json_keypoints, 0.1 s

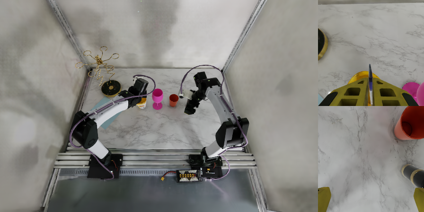R 295 -192 178, 9 32 -94, 96 -29 -1, 89. L 405 112 191, 79 4 -62, 2 -100 -3, 3. Camera -159 -6 948, 50 -1 -87, 0 -100 1
{"right": {"points": [284.4, -229.9, 290.9, 242.7, -175.9, 178.2, 346.8, -207.6, 177.0]}, "left": {"points": [310.9, 107.7, 265.0, 405.7, 100.7, 190.8, 405.1, 123.9, 191.5]}}

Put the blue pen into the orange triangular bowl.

{"right": {"points": [284.3, -229.8, 291.2, 242.4, -175.8, 178.5, 346.6, -207.5, 177.2]}, "left": {"points": [320.5, 99.4, 226.2, 421.0, 95.3, 160.1, 419.6, 115.2, 159.8]}}
